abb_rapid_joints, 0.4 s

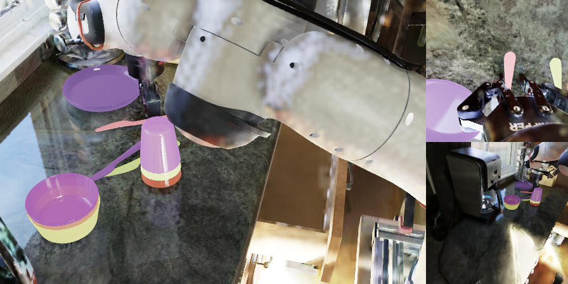R joints 18 59 -64 -94 57 113 -93, 572 -341 215, -3 2 -100, -52 85 3, 37. Camera 188 518 883, 22 -76 -62, -96 -28 0
MoveAbsJ [18.2,58.8,-64.3,-93.6,57.4,113.0,-93.1], vmax, fine, tool0;
g_MoveTo 37.4;

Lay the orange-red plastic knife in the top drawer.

MoveAbsJ [18.3,58.9,-64.1,-94.2,58.9,115.1,-93.9], vmax, fine, tool0;
g_MoveTo 37.1;
